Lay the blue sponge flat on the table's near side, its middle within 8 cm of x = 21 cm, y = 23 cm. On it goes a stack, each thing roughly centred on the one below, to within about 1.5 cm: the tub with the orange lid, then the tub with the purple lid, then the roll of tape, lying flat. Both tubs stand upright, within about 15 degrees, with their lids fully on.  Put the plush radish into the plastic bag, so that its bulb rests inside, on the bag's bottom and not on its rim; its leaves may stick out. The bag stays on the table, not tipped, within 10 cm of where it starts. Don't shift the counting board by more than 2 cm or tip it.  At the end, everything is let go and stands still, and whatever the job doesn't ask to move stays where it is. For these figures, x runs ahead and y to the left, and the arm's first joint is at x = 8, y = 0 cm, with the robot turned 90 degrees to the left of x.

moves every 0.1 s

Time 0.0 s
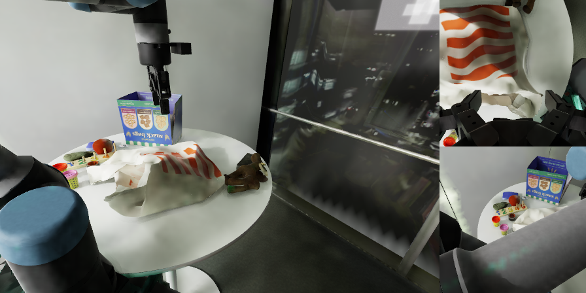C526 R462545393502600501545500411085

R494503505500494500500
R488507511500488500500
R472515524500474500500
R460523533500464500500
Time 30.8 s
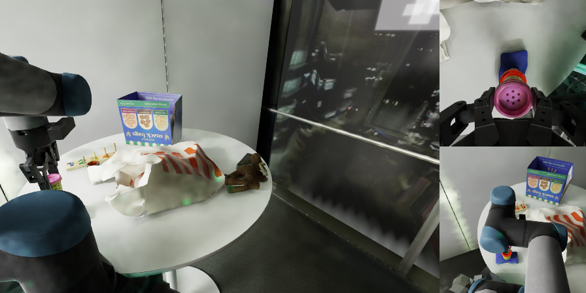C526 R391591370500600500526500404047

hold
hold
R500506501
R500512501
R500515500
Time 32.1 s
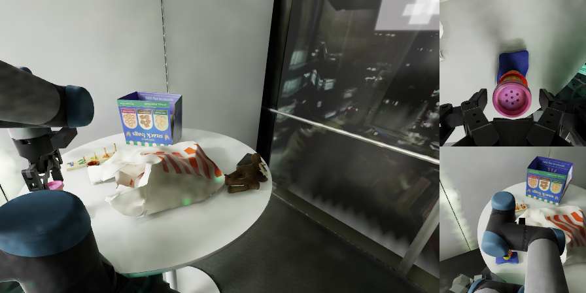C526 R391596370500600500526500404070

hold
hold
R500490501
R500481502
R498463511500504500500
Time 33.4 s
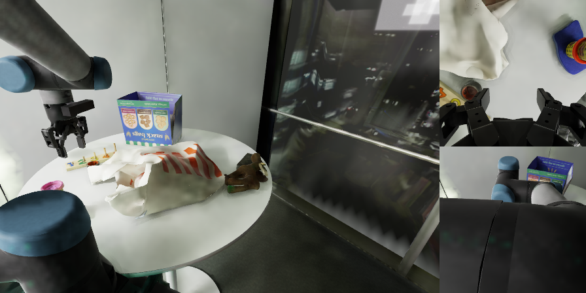C526 R383588410500600500475500403064

R487538567500524500500
R487542562500522500500
R488544557500521500500
R492537537500514500500
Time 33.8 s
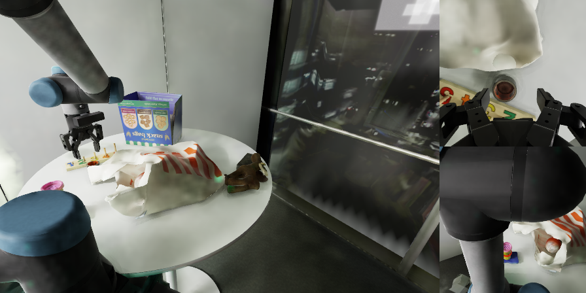C526 R379603432500600500449500414064

R495529521500508500500
R498514506
R498507503
hold
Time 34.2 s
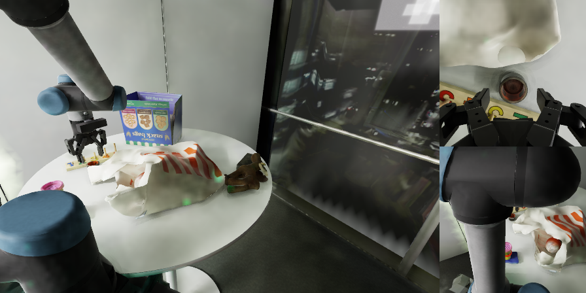C526 R378609436500600500446500416064

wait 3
R499509500
R499518500
R500525500
R500525499
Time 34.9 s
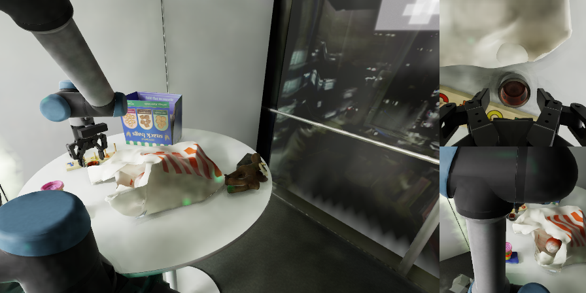C526 R378614436500600500446500416064

R500517498
R500508497
R500501497500500500460
R500500497500500500460
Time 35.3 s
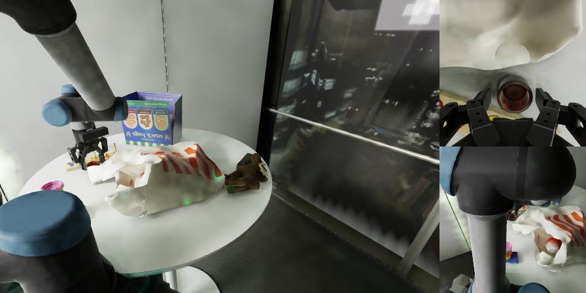C526 R378617436500600500446500416053

R500500497500500500460
R501501497499500500460
R501501497499500500460
R500501497499499500460
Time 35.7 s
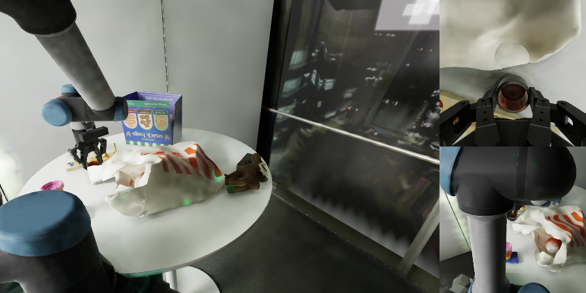C526 R378617436500600500446500416042

R500501498500500500460
R500501498
hold
R501501498
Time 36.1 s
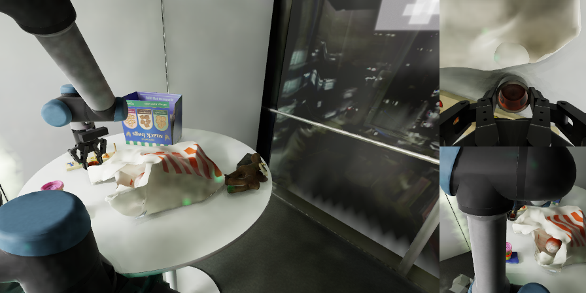C526 R378617436500600501446500416042

R501501498
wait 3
R500493499
R500485499
R501464498
R501449498
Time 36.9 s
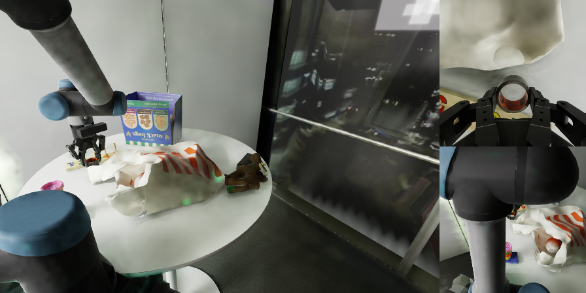C526 R378610435500600499446499416042

R503445486
R505451475
R508463458
R510470448
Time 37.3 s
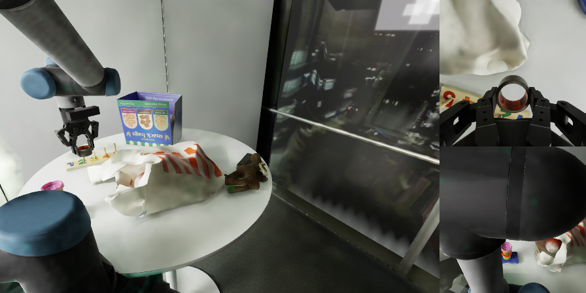C526 R380594423500600500446500416042

R512477440
R512478439
R512480439
R512480439
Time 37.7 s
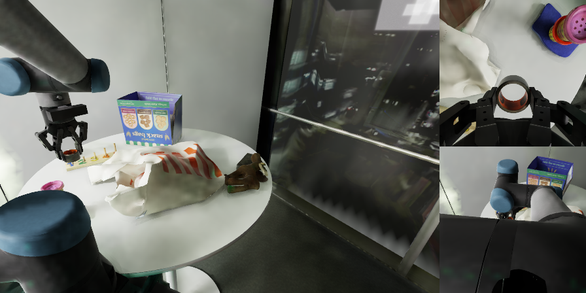C526 R385586400500600500446500416042

R512483439
R512484438
R512491441
R511496445
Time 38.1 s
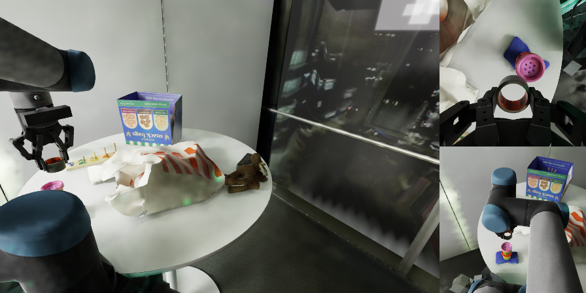C526 R389582378500600500446500416042

R508505464
R504510479
R502508494
R501503498
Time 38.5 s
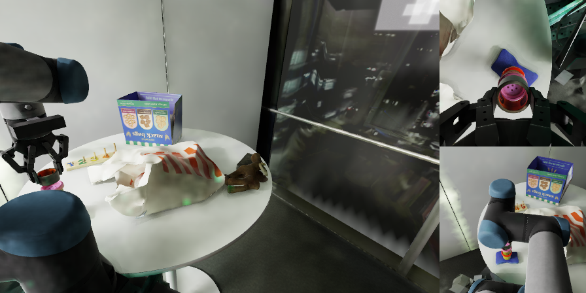C526 R391585370500600500446500416042

hold
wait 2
R499504501
R498508501
R499511501
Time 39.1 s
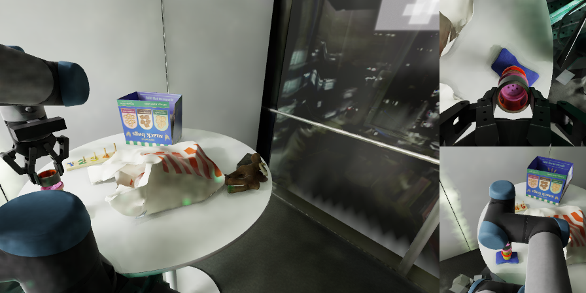C526 R390586370500600500446500416042

R500511500
R500507500
R500503500
R500500500499500500522
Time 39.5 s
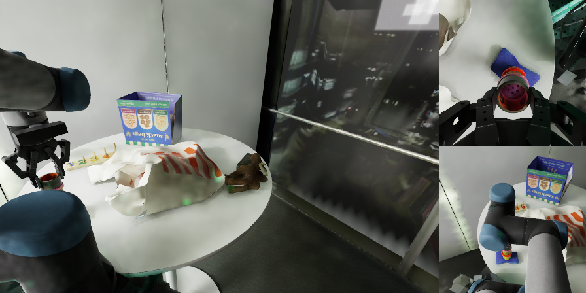C526 R391588370500600500446500416042

R500499500500499500522
R499499500500500500522
R500498501500500500514
hold
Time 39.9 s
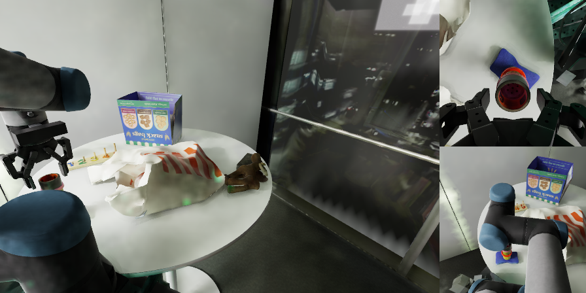C526 R391588370500600500446500416064

hold
hold
hold
R499494500
R499488500
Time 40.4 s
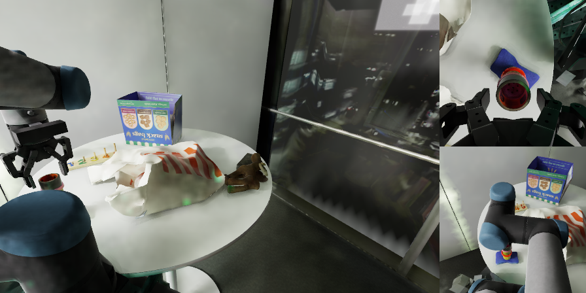C526 R390587370500600500446500416064

R500473500
R500462500
R500454500
R500454500
